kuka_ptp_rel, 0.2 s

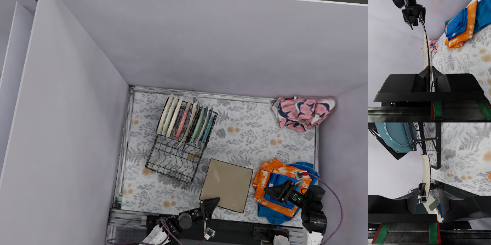R joints -4 76 86 -64 -52 44, 269 -172 329, 42 75 -51, -25 -44 -86, 55. L joints -47 43 30 11 24 64, 190 44 270, 34 -94 -4, -43 -12 -90, 9. Camera 364 219 1533, 15 2 -99, 10 -100 0

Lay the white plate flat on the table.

R: PTP_REL {A1 2.73, A2 -2.56, A3 -4.53, A4 4.81, A5 1.74, A6 3.50}
R: GRIP(55.6)
L: GRIP(0.0)
